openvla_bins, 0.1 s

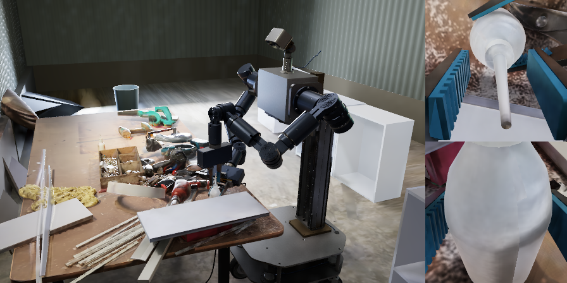R 12 237 1746, -40 68 -62, -90 -15 41, 49. L 11 172 1720, 0 94 35, 78 -22 58, 33. Camera 881, 0 -94 -34

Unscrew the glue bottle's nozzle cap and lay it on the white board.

128 128 128 128 128 128 95 129 130 129 128 128 128 90
